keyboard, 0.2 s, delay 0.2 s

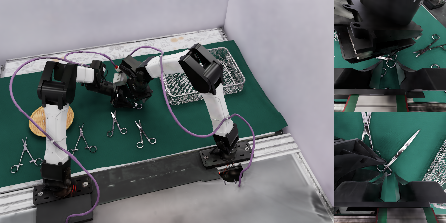R -116 977 834, -21 90 39, 90 1 45, 21. L -153 981 835, 94 35 -5, -7 2 -100, 43. Camera 1008, 0 78 62, 100 0 0

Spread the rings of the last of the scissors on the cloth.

R> a1 r2 L> r1 w1
